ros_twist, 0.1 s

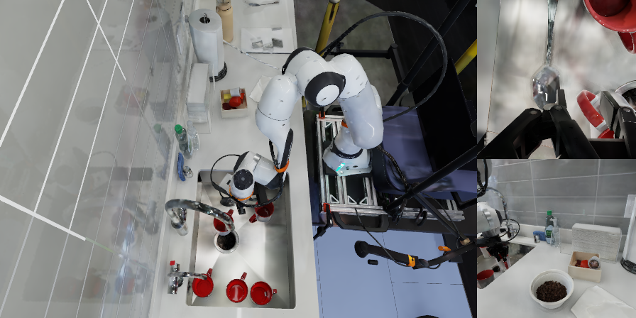R 444 232 -36, 5 -10 -99, -25 96 -10, 38. Camera 419 673 1262, 3 -45 -89, -100 -7 0

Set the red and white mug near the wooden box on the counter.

twist: {linear: {x: 0.113, y: 0.050, z: 0.051}, angular: {x: 0.20, y: 0.06, z: 0.10}}
gripper: {position: 0.038}
